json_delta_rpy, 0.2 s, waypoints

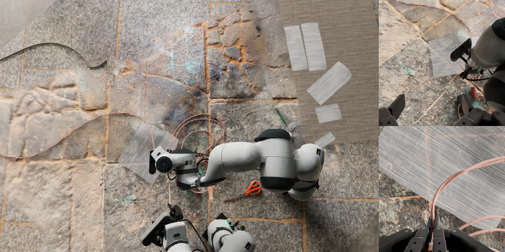R 484 153 64, 3 0 -100, 67 -74 2, 5. L 347 302 403, 49 -1 -87, 0 -100 2, 89. Camera 430 56 1329, 9 -10 -99, -73 -69 0

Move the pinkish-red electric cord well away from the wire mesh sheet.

{"right": {"position": {"x": 0.7, "y": -21.0, "z": 86.6}, "rotation": {"roll": 0.2, "pitch": 1.3, "yaw": 0.9}, "grip": 0.00}}
